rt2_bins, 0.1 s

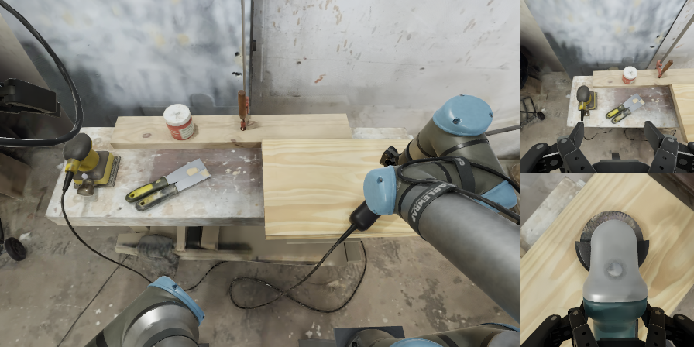R 412 -391 95, 12 -13 -98, -77 -64 -1, 69. L 372 329 425, 49 0 -87, -1 -100 -1, 88. Camera 72 -4 751, 50 -3 -87, -3 -100 2

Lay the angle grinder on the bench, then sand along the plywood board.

0 128 128 129 128 128 128 169 128 128 128 128 128 128 0
